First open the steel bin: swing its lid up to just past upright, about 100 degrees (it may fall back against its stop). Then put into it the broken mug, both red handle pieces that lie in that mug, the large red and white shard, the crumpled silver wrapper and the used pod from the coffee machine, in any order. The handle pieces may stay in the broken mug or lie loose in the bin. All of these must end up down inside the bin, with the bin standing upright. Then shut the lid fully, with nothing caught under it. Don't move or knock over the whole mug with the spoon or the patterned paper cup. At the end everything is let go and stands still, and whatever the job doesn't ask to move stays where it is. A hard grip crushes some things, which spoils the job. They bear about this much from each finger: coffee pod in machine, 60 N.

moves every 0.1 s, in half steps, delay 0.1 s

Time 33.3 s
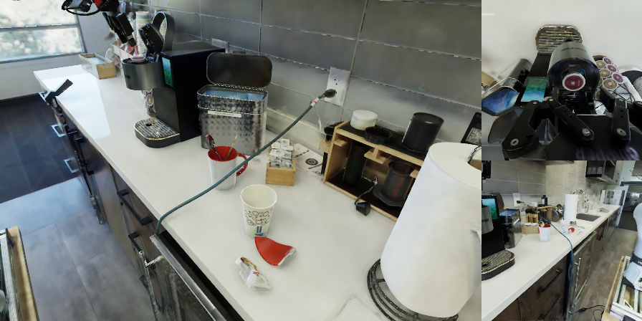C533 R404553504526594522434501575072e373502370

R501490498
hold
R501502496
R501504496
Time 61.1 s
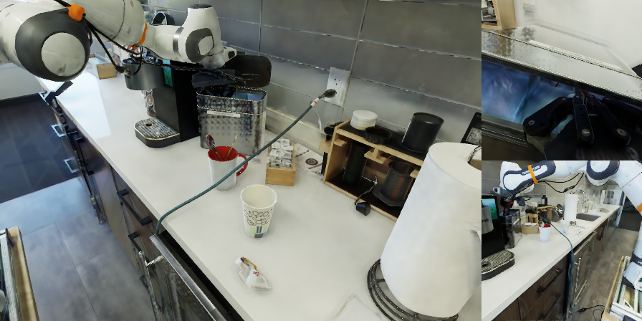C533 R484607490514597520401514501005e410527377

R505554517498490517495
R504534514502494514525
R505518511501496512525
R506508507503500510523
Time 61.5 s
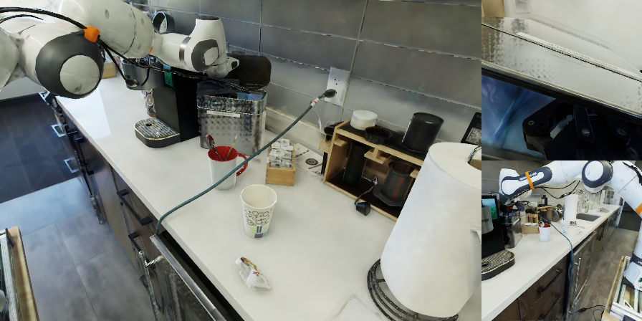C533 R483614492509598519401510495012e412535379

R509504502500500508514
R510506499500500508505
R508506500500500508500
R511506503502500506500
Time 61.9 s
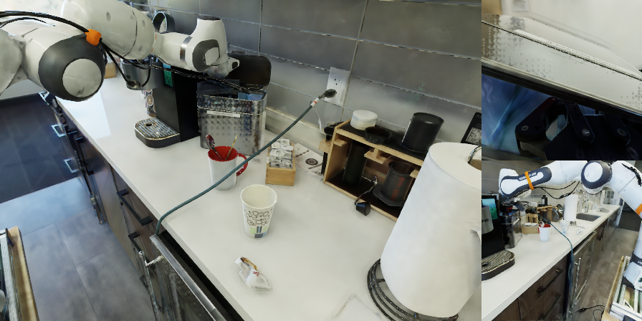C533 R483615492507598518400508495030e413536380

R512498507
R512490507
R507486504
R503488503
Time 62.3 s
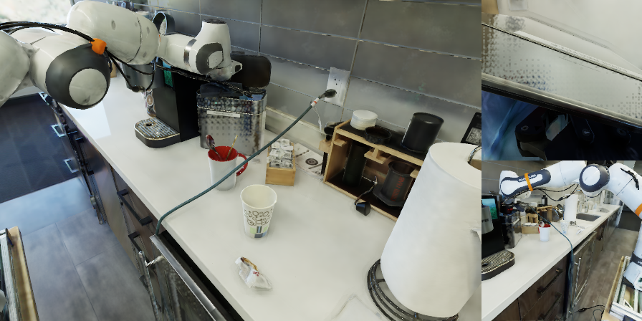C533 R484616492504598519400505495030e414539381

R500492500
hold
hold
R497502497
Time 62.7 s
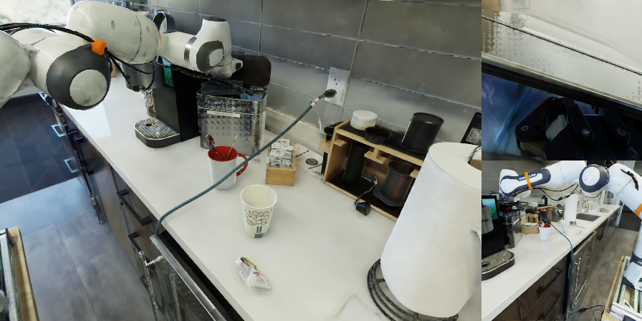C533 R484615493504598519400506495030e414540381

R497502497
R497502497
R497502497
R497502497
R497502497
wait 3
R502496499
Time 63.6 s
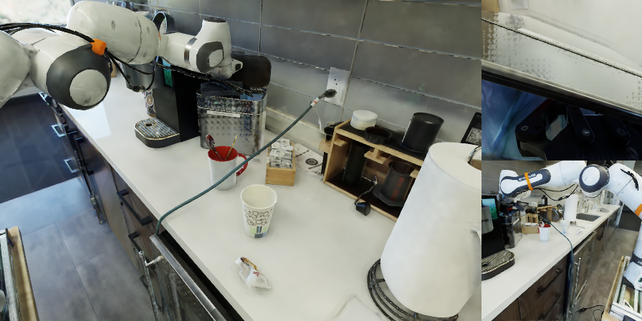C533 R484615493504598519400505495030e414540381

R502496499
R502496499
hold
hold
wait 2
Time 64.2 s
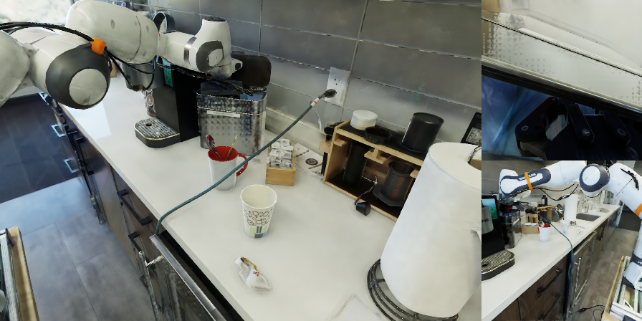C533 R484615493504598519400506495030e414539380

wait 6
R501480498501506498500
R505460495502510493500
R507432488505516488500
R507412481506520484500
R506400476508522483500
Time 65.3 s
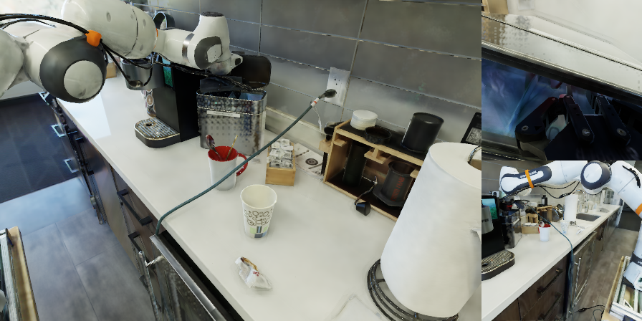C533 R486609493509597522400510499030e413535379

R502396470507524481500
R501396467508524483500
R500398467508522483500
R500410461509518485500
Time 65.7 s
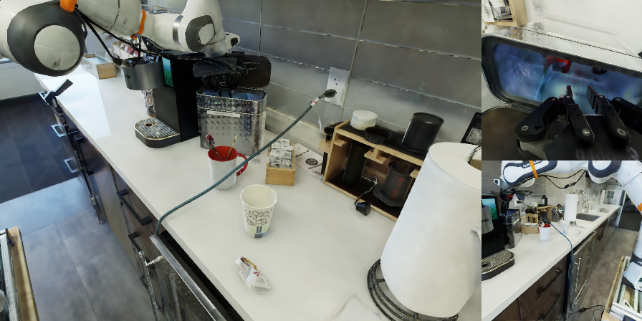C533 R488593491520594526402518510030e408523374

R499422457509516487500
R501452427504508493500
R502478400499500498500
R505498364495492503500
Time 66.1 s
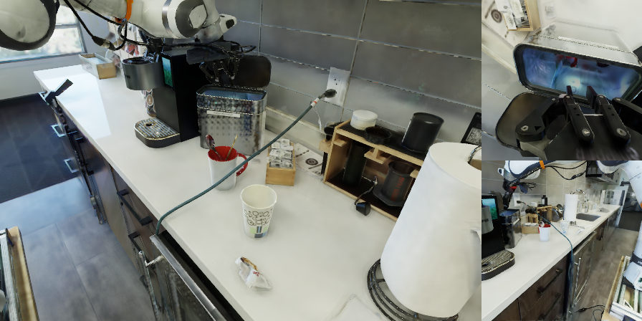C533 R490581485527592529404523517030e404512367

R505508341494486508500
R500510330494482510500
R494508328496478509500
R488506331496476509500
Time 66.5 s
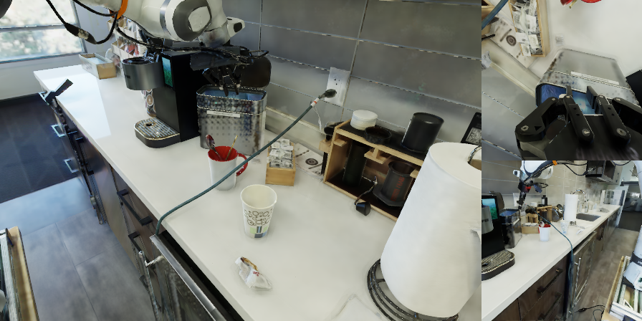C533 R495581462524593527403521512030e401503356

R485504334496476509500
R484504339496476509510
R485506341496474509509
R485506341494474510516
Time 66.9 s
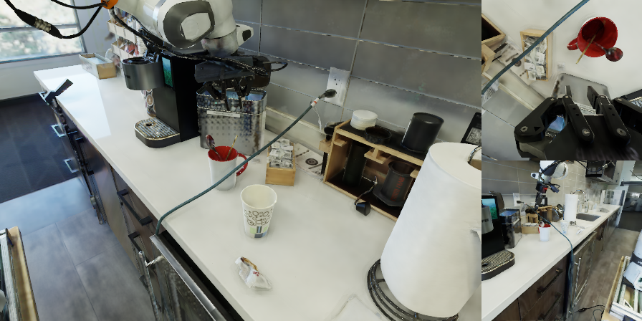C533 R497582435517595527402517503037e395495344

R487506342492472510509
R491510343492472510515
R494514346492472510508
R498528352494472510512
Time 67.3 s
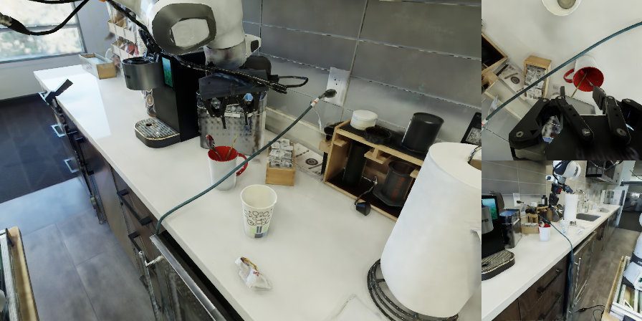C533 R498584409511596525401513491055e390491336

R499538355494474510506
R501552363494474510507
R504560367494476510500
R508570374494476510500
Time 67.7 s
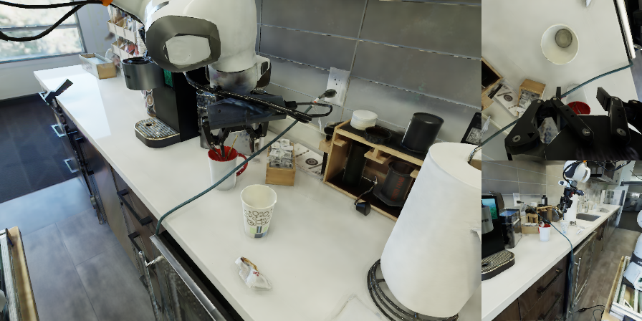C533 R500591383505598521402509480065e389490332

R511578377496476509500
R517586384496478509500
R520592389496478509500
R524586403496480507500
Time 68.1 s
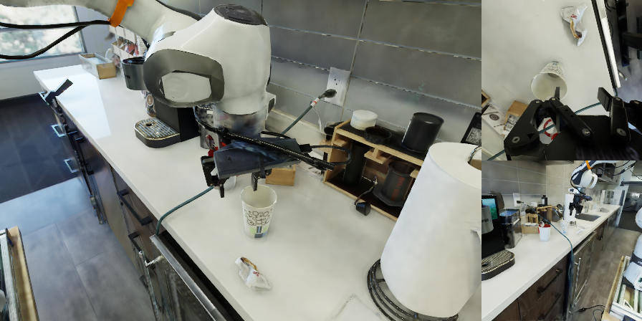C533 R501602361499598518404505471067e392491329

R528582412497482505500
R529570430497484503500
R530560440497486503500
R529546459499488502500
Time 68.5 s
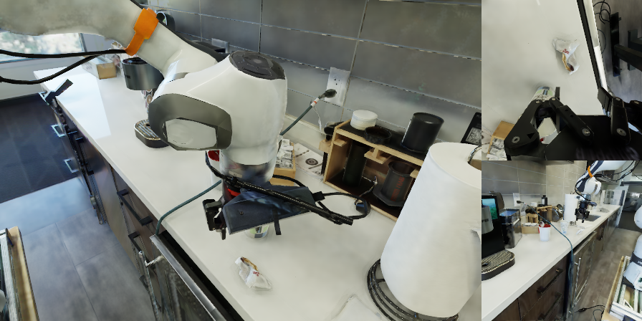C533 R502613345495599516406501465067e398494327

R527536470499488502500
R527522487498490501500
R529512501498492501500
R529504509500494500500
